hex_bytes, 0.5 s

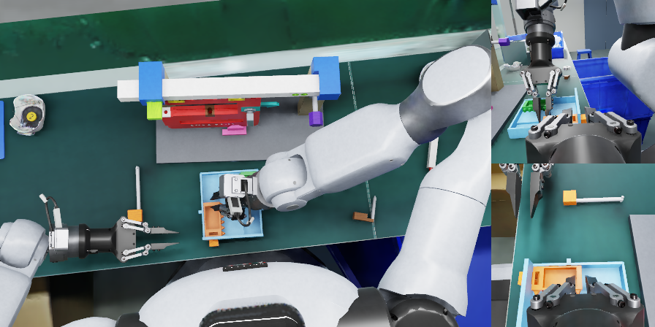R -71 1251 123, -49 87 -3, -6 0 100, 16. L -146 1185 45, 97 26 4, 4 0 -100, 20. Camera 1273, 0 99 17, 100 0 0

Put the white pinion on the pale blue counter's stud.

5D47C854D8227987AF6026EC808AAC8307E0800C8D
